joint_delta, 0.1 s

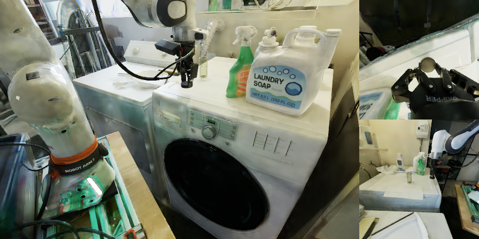R joints 3 -8 12 -140 2 133 13, 454 119 141, 0 0 -100, 2 100 0, 50. Camera 86 -484 429, 39 73 -56, 86 -51 -7

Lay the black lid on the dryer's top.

R517483512498505488527460
